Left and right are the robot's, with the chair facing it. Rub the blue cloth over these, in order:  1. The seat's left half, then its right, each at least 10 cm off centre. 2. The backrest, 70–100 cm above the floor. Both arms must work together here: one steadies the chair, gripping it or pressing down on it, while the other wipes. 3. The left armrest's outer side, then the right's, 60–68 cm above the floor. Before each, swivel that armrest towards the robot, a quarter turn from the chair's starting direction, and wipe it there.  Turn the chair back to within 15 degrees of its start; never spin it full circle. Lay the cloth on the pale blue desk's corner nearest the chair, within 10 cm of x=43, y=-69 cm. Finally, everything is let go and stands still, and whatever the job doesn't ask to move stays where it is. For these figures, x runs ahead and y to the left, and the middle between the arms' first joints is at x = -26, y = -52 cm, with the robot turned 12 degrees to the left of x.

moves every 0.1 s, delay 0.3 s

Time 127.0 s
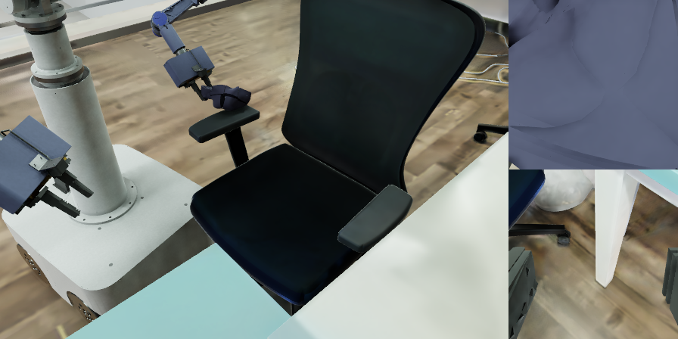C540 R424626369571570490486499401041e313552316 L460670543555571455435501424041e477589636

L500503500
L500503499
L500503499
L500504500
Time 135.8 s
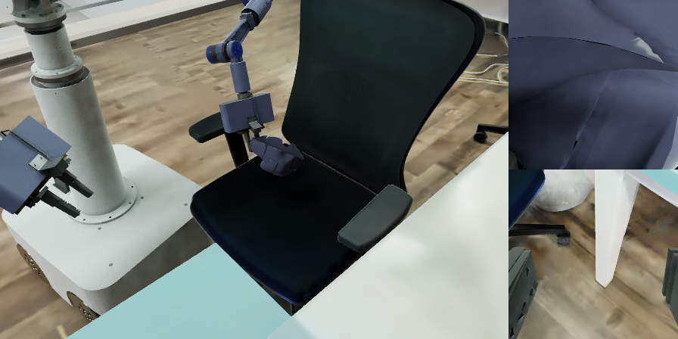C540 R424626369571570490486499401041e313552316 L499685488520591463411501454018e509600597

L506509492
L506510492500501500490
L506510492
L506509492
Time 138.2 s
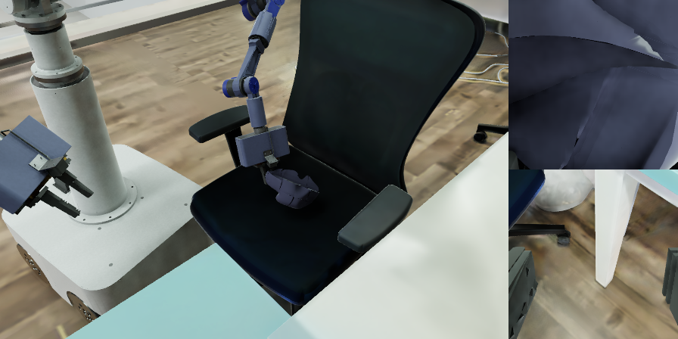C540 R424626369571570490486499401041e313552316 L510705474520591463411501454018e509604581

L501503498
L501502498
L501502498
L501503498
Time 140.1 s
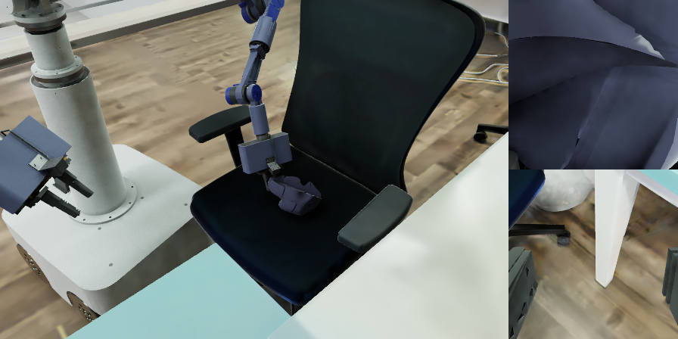C540 R424626369571570490486499401041e313552316 L512710472520591463411501455018e509605578

L500503501
L500504500
L499503500
L499502501
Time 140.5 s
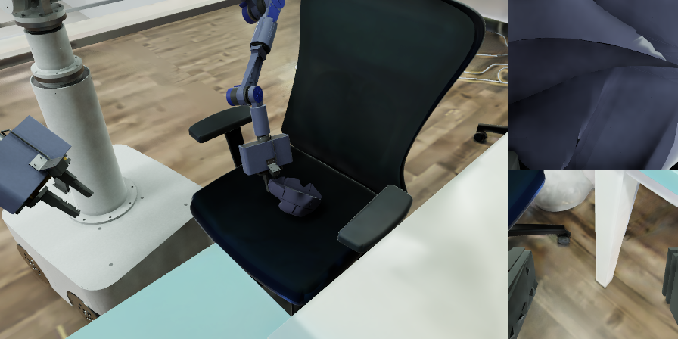C540 R424626369571570490486499401041e313552316 L512711472519591463411501455018e509605577

L499503501
L500503501
L499503501
L499503501
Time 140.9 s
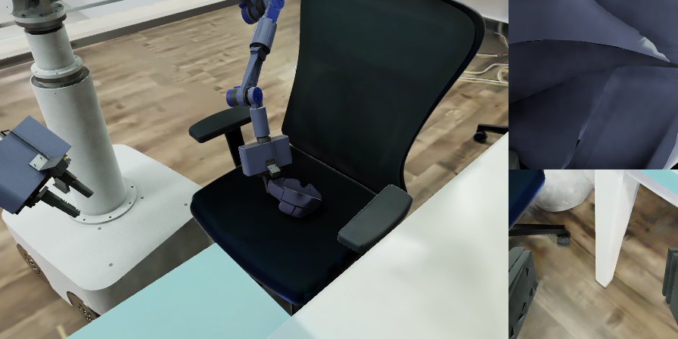C540 R424626369571570490486499401041e313552316 L512712472519591463410501456018e509606577

L500503501
L500501500501500500514
L500500500501500500513
L500500500500500500508
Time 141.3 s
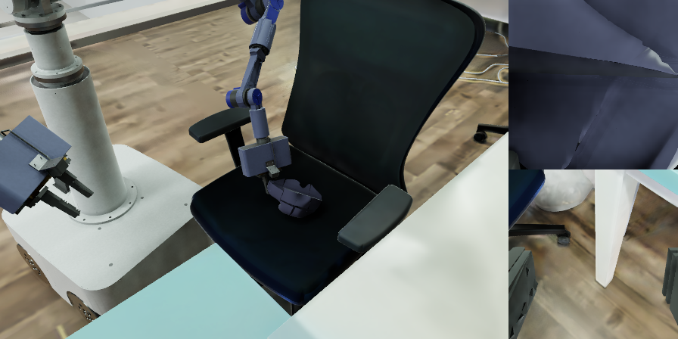C540 R424626369571570490486499401041e313552316 L512713473519591463410501456018e508606577

hold
hold
hold
L500500500500500500530
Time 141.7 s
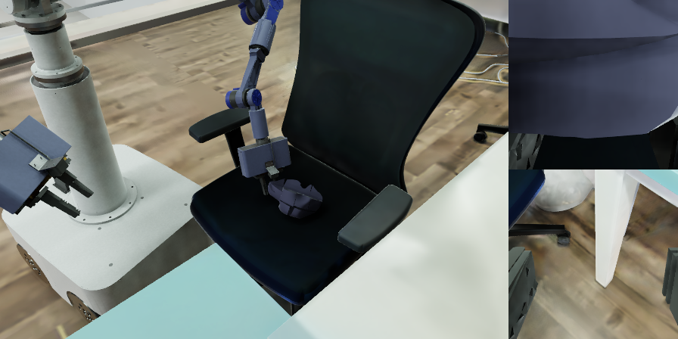C540 R424626369571570490486499401041e313552316 L511714473519591464410501455030e508606577

L500500500500500500530
L500500500500500500517
hold
hold
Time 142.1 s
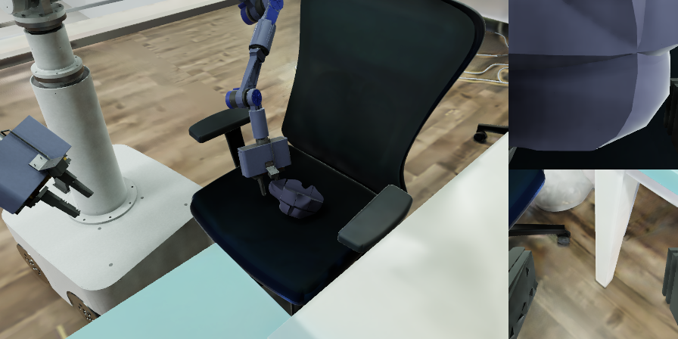C540 R424626369571570490486499401041e313552316 L511714473519591464410501455051e508606577

hold
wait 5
L497480503500500500522
L495460506500500500522
L506456500501492500510
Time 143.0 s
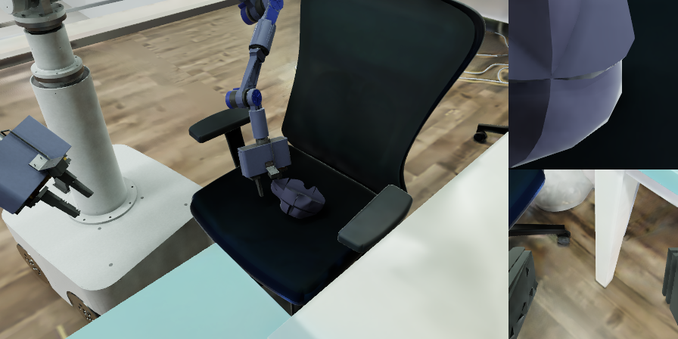C540 R424626369571570490486499401041e313552316 L511714473519591464410501455060e509605578

L516457492501484501500
L518457488501483501500
L518457488501483501500
L518456487501483501500
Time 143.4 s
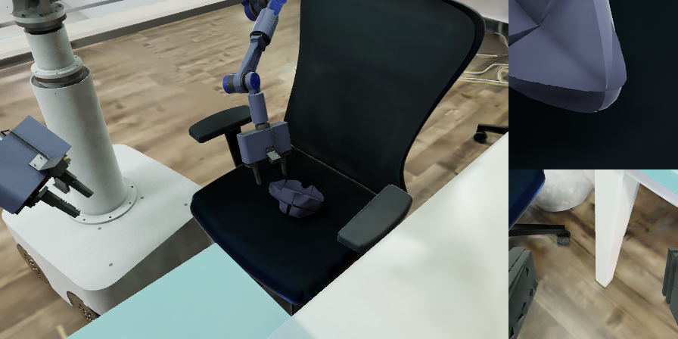C540 R424626369571570490486499401041e313552316 L512699474521592467415501448082e511603580

L518457488501484501500
L510475492500491500500
L502494497
hold
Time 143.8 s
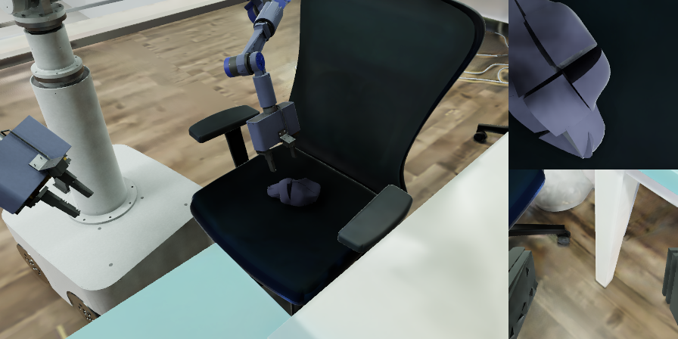C540 R424626369571570490486499401041e313552316 L520680469528593475432501427082e514601574

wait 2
L499505503501499500495
L498511505501497501495
L497513506501497502500
L497512506501497501500
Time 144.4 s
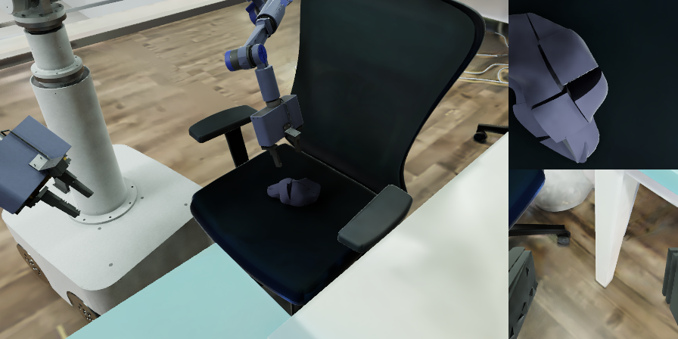C540 R424626369571570490486499401041e313552316 L522676467529593476435501424081e515601571

L497512506500497501500
L497513506500497501500
L497513506501497501500
L497512505501497501500
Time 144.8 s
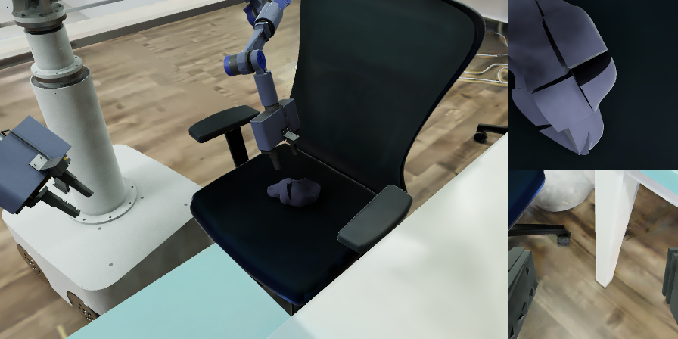C540 R424626369571570490486499401041e313552316 L520681470528594479439500421079e513603572

L497512505501497501500
L497512505501497501500
L497512506501497502500
L497513506501497502500
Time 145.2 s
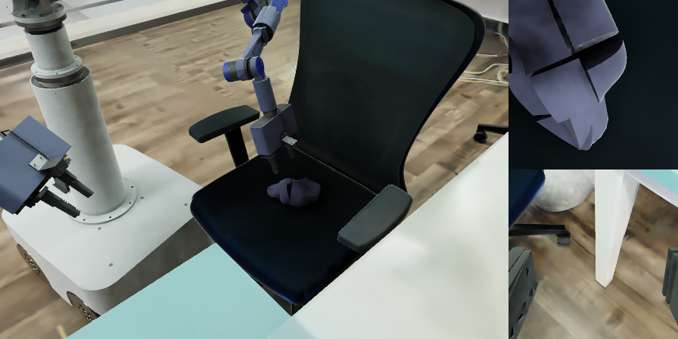C540 R424626369571570490486499401041e313552316 L520687473528594482443501418079e511604573

L497513505500496501500
L497512506500497501500
L496512506501497501500
L497512505501497501500
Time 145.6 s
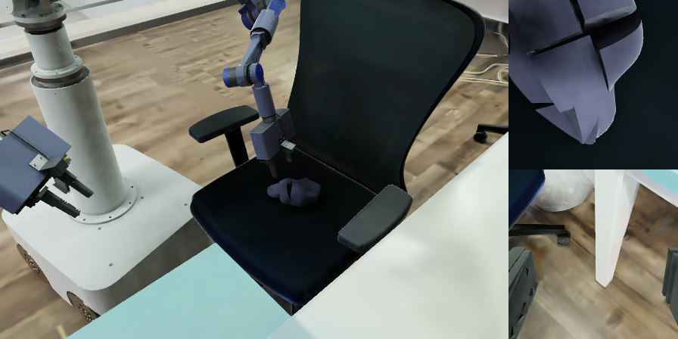C540 R424626369571570490486499401041e313552316 L519692475527595484448500415079e509606573

L497512505501497501500
L497512506501497501500
L497512506501497501500
L497513506500497501500
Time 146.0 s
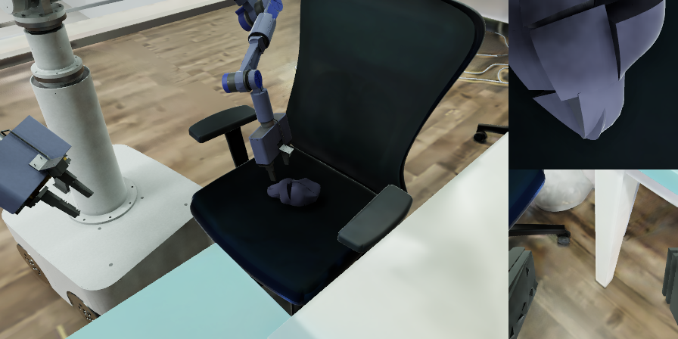C540 R424626369571570490486499401041e313552316 L518697477526595486451501413079e507607573

L497513505500497501500
L497512506501497502500
L497512505501497502500
L497512505501496501500
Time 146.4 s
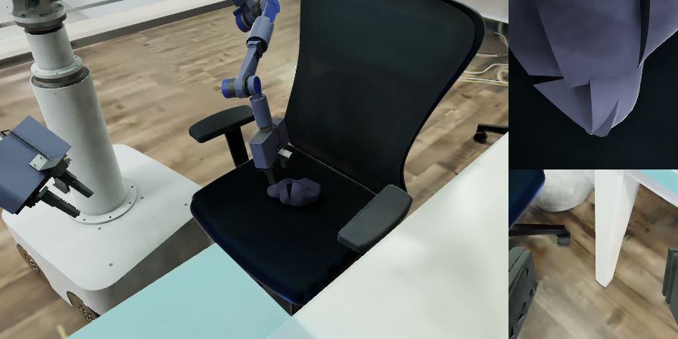C540 R424626369571570490486499401041e313552316 L517703480525596488456501410079e505609573

L498512503
L500512500
L501512499
L501510499
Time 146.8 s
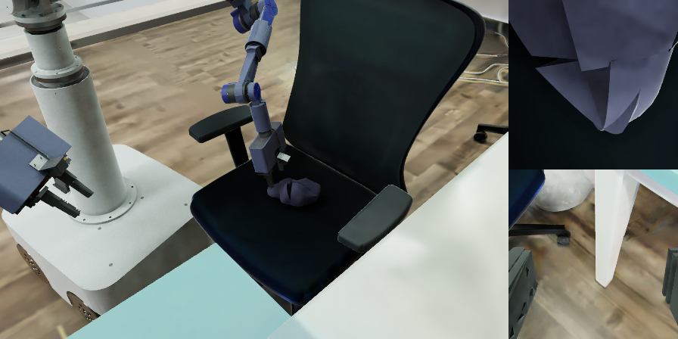C540 R424626369571570490486499401041e313552316 L516708482524597491460501408079e503610573

L500509500
L500508500
L501508500
L501507499
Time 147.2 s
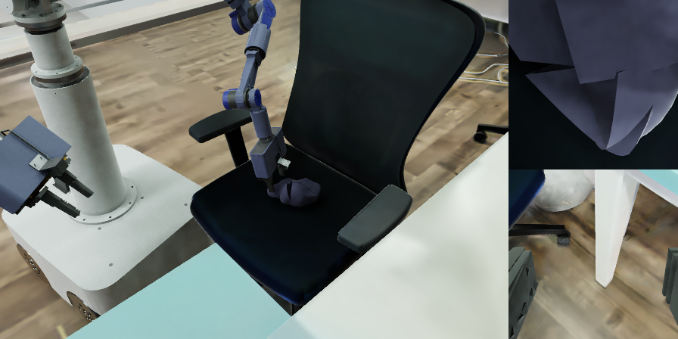C540 R424626369571570490486499401041e313552316 L516712482524597491460501408079e502611571

L500506499
L500505500
L500505500
L500505499
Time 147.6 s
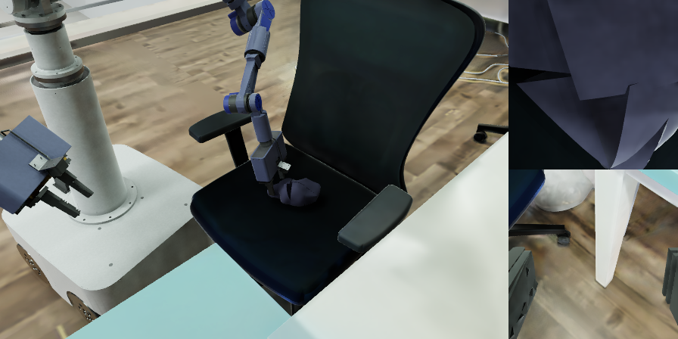C540 R424626369571570490486499401041e313552316 L516716482524597491461501408079e501612570

L500503499
L501502500
L502503499
L502503499
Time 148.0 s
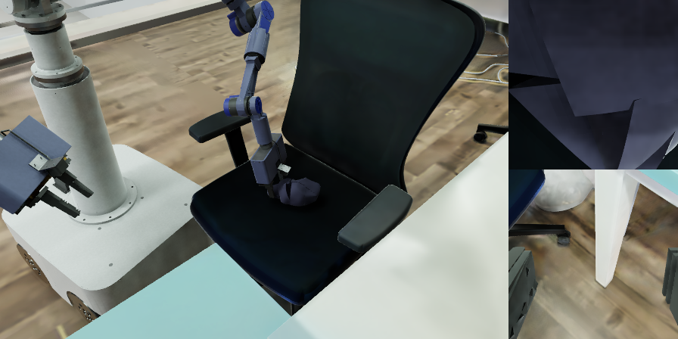C540 R424626369571570490486499401041e313552316 L517718482524597491461501408079e501612569

L501502499
L502502499
L502502498
L502502498
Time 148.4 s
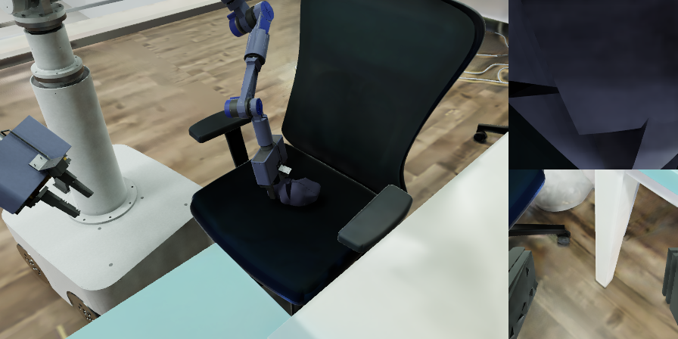C540 R424626369571570490486499401041e313552316 L517719482524597491461501408079e500612569

L502501499
L502501499
L503501498
L502501498
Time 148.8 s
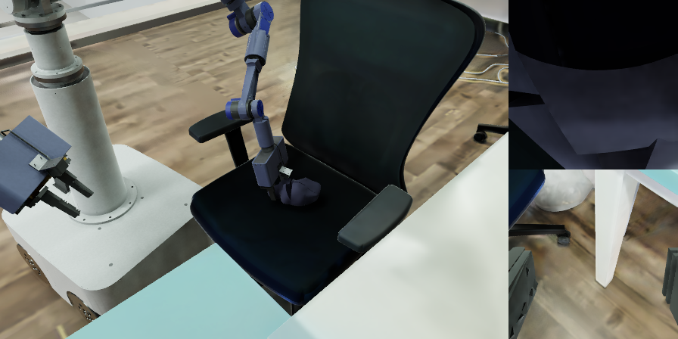C540 R424626369571570490486499401041e313552316 L518720481524597491461501408079e500612568

L501500499
hold
hold
hold
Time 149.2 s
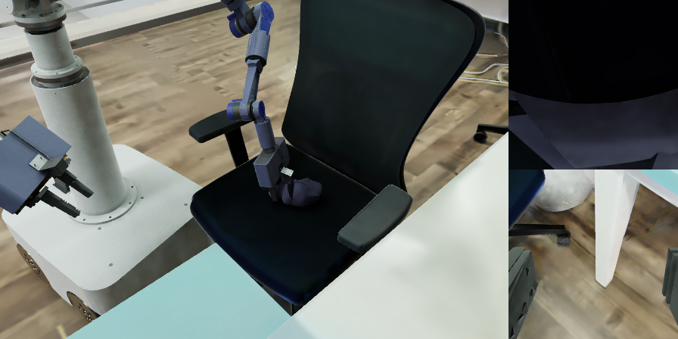C540 R424626369571570490486499401041e313552316 L519720481524597491461501408079e500612568

hold
hold
L501500500496500493504
L502500499493500485500
L501501500495501487500
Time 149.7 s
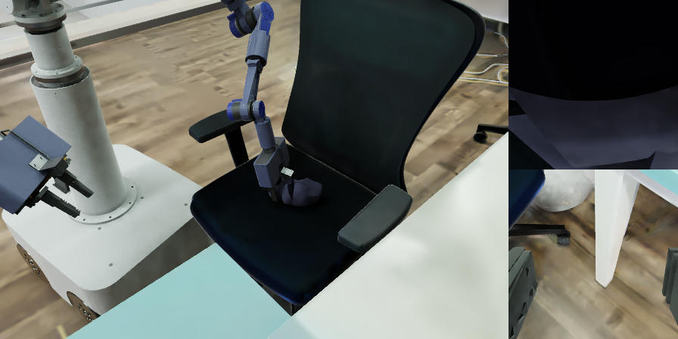C540 R424626369571570490486499401041e313552316 L519720481524597491461501408079e499613568

L501500500497501491500
L502499499497501492500
L502499499497501494500
L502500499498500497500
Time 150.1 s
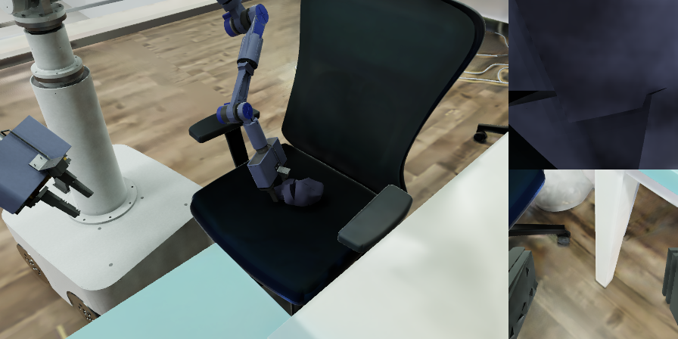C540 R424626369571570490486499401041e313552316 L520720480541589483460501408081e496615571

L502501499
L503500499
L503500499
L503500499
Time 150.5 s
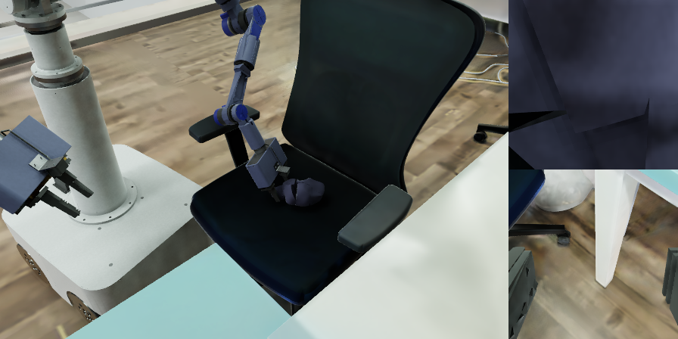C540 R424626369571570490486499401041e313552316 L522719480546586480460501408081e494616572

L502500499500500500490
L500500499500500500491
L500500500500500500495
hold
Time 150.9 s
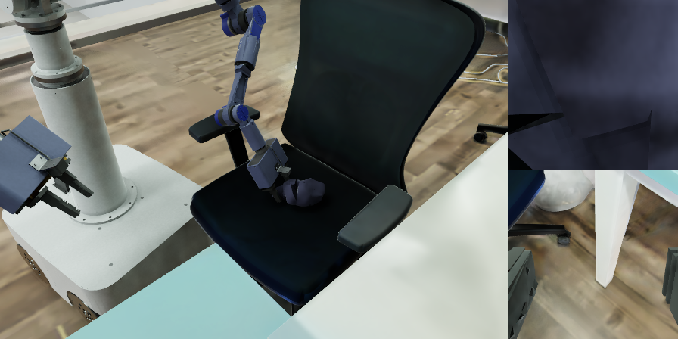C540 R424626369571570490486499401041e313552316 L522720480546586480460501408079e494616572

hold
hold
L499500500500500500489
L500500500500500500489
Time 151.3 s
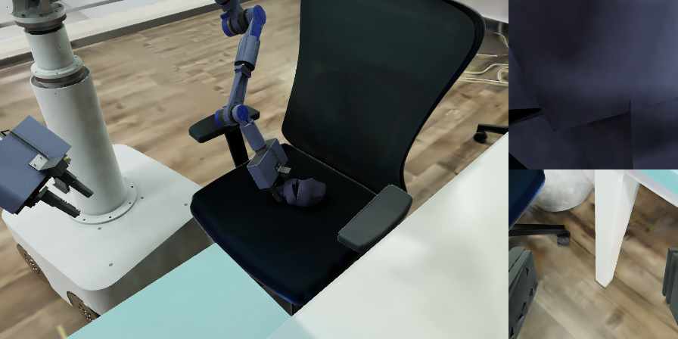C540 R424626369571570490486499401041e313552316 L522720479546586480460501408074e494616571

L500500500500500500494
hold
hold
hold
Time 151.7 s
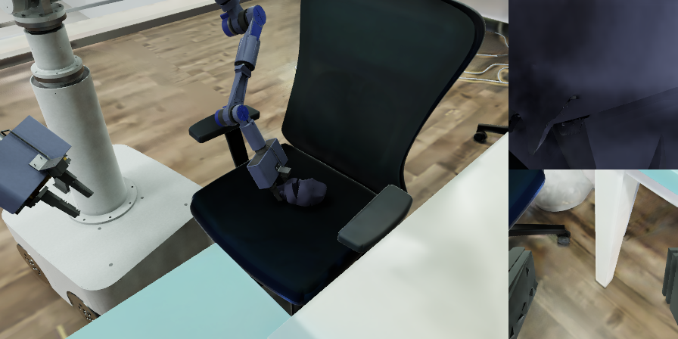C540 R424626369571570490486499401041e313552316 L522720479546586480460501408065e494616571

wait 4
L500501500503500507500
L500501500506500513500
L501500499506499514500
L500500500506499514500
